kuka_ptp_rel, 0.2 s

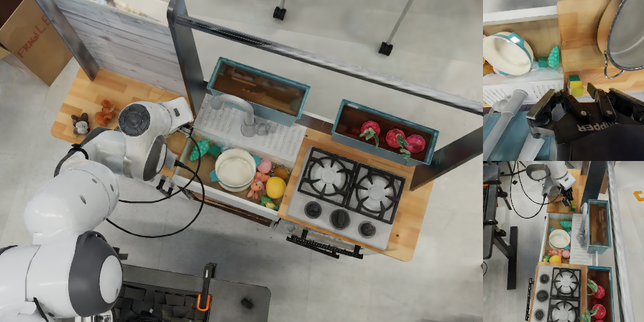R joints 18 66 -13 -86 19 167 10, 740 62 57, 30 -7 -95, 23 97 1, 53. Camera 394 -206 1267, 22 5 -97, 19 -98 -1

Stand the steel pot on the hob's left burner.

PTP_REL {A1 0.85, A2 -4.53, A3 -0.37, A4 -4.68, A5 -0.26, A6 0.23, A7 -0.04}
GRIP(52.0)
